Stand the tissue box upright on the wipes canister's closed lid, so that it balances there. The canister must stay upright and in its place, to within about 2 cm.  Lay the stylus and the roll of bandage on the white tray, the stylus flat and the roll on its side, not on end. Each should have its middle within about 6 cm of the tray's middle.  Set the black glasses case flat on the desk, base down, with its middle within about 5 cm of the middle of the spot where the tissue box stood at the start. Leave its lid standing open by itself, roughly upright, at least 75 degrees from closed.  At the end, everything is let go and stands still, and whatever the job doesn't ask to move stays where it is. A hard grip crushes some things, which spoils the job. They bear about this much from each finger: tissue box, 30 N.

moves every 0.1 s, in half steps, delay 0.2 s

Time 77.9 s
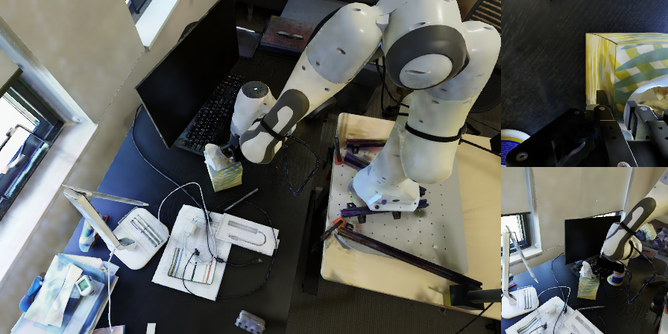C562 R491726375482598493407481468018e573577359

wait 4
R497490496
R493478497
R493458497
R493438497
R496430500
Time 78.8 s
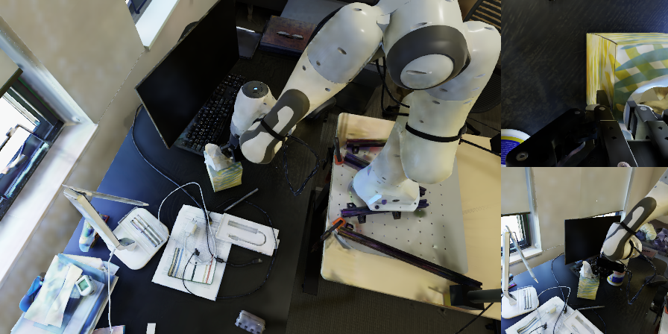C562 R490725375482598493407481468018e575576359

R498428499
R502448501
R504470500
R507488499
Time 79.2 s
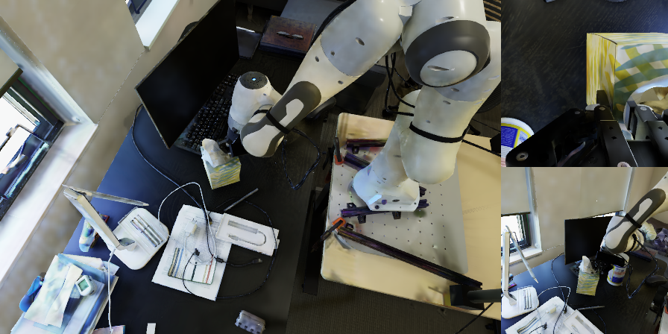C562 R489715375481598493408480467018e580573358

R504498500
hold
hold
hold
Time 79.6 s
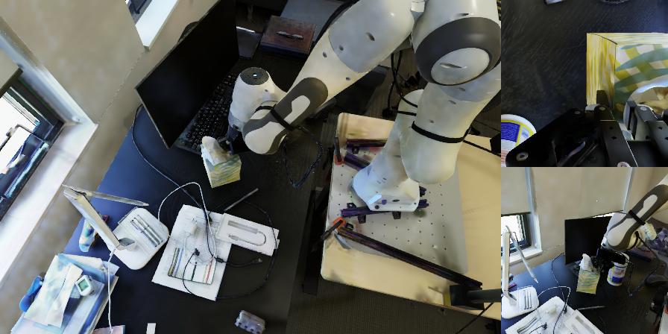C562 R490714375482598493407480468018e583572357

hold
hold
hold
hold
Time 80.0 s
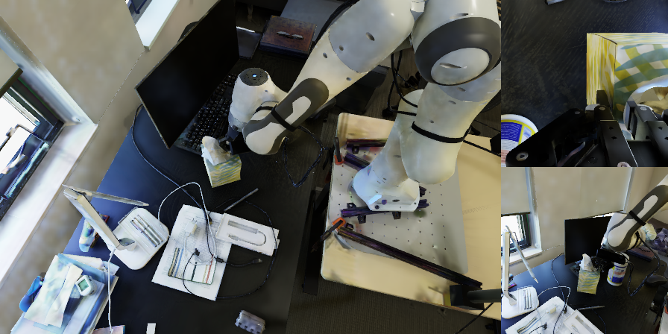C562 R490714375482598493407481468018e583572357

R498480499
R500464500
R501432507500496500500
R500408513500492500500
R506374534500488500500
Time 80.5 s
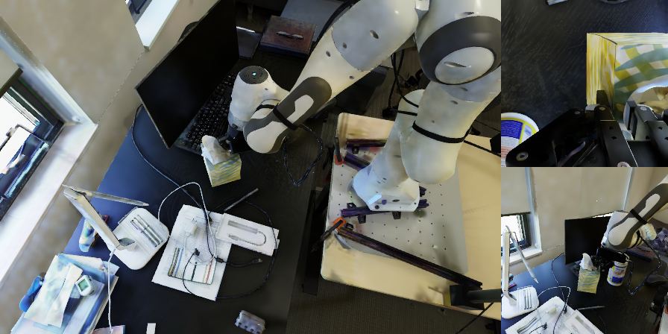C562 R490711375483598494407481468018e587571357

R509350551500486500500
R519340573500482500500
R525338589500478500500
R537350604502474501500
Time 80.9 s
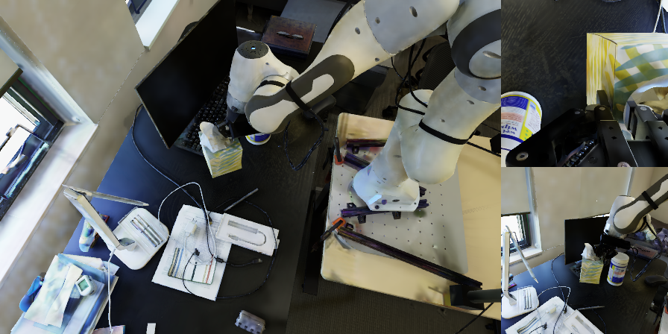C562 R491691381484598493409482463018e599568357

R542362613503470499500
R556388621503470499500
R565406630501470498500
R578440634501472498500
